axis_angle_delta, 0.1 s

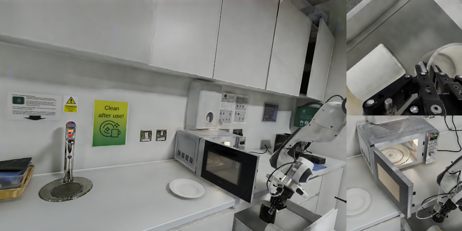R 344 -3 -81, 22 36 -91, 77 -63 -7, 9. Camera -116 964 474, 86 -51 -9, -50 -86 11

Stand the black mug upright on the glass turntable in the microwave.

position: -1.9 -3.8 2.6; rotation: 0.77 0.31 0.56 14.9; gripper: 0.0
